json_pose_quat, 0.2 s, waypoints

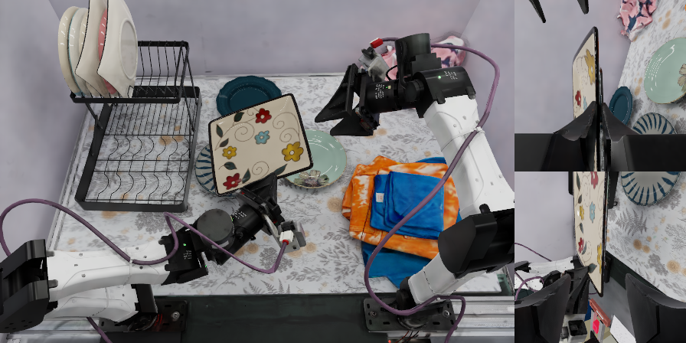R 310 -109 333, 27 80 -53, 8 -57 -82, 57. L 212 1 273, 70 -71 0, -30 -30 -90, 4. Camera -185 18 964, 52 2 -86, 0 -100 -2
{"right": {"position": [0.310, -0.109, 0.333], "rotation": [0.461, -0.876, 0.026, -0.140], "gripper": 0.057}, "left": {"position": [0.212, 0.001, 0.273], "rotation": [0.118, -0.404, 0.581, -0.697], "gripper": 0.004}}

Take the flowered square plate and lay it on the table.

{"right": {"position": [0.315, -0.090, 0.315], "rotation": [0.465, -0.876, 0.031, -0.124], "gripper": 0.058}, "left": {"position": [0.212, 0.001, 0.277], "rotation": [0.116, -0.405, 0.576, -0.701], "gripper": 0.000}}
